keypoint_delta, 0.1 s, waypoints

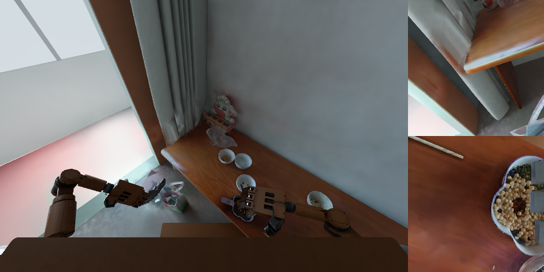R 287 787 159, 38 87 -31, 17 -39 -90, 80, tips -132 -42 140, -182 -133 129, -161 -164 126, -136 -189 111. L -394 768 357, -31 26 91, 95 1 32, 121, tips -131 38 143, -216 178 107, -191 209 105, -162 233 93. Base. Camera 880, 0 73 68, 100 0 0

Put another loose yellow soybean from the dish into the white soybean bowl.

R500501500501498497501502505t500499499i501501500m501501500r500500500 L500500500t500499500i501500501m501499501r501499501 B500500499
